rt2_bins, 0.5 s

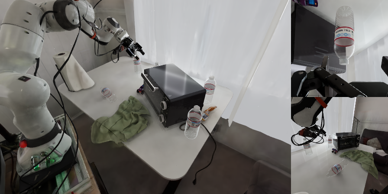R 685 270 218, 35 -64 -68, 87 49 -2, 87. Camera 154 -572 635, 42 66 -62, 81 -58 -7

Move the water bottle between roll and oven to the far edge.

0 135 108 123 128 127 102 1
